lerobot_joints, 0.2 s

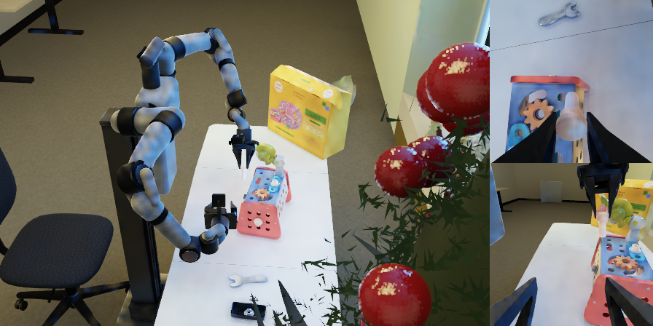R joints -12 87 -54 -99 69 -59 -87, 258 -214 262, -10 100 0, 99 10 3, 58. L joints -78 55 -94 -126 36 21 -23, 304 -3 279, 6 -59 -80, -99 8 -13, 25. Camera 500 -1527 1342, -10 82 -56, 99 12 0
{"right_j1.pos": -11.5, "right_j2.pos": 87.1, "right_j3.pos": -54.3, "right_j4.pos": -99.3, "right_j5.pos": 68.9, "right_j6.pos": -59.3, "right_j7.pos": -86.7, "right_grip.pos": 65, "left_j1.pos": -77.7, "left_j2.pos": 55.1, "left_j3.pos": -93.8, "left_j4.pos": -126.2, "left_j5.pos": 36.1, "left_j6.pos": 20.7, "left_j7.pos": -23.0, "left_grip.pos": 28}

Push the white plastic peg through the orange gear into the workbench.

{"right_j1.pos": -11.5, "right_j2.pos": 87.1, "right_j3.pos": -54.3, "right_j4.pos": -99.3, "right_j5.pos": 68.9, "right_j6.pos": -59.3, "right_j7.pos": -86.7, "right_grip.pos": 67, "left_j1.pos": -81.1, "left_j2.pos": 46.5, "left_j3.pos": -92.1, "left_j4.pos": -121.6, "left_j5.pos": 35.5, "left_j6.pos": 29.7, "left_j7.pos": -27.4, "left_grip.pos": 0}
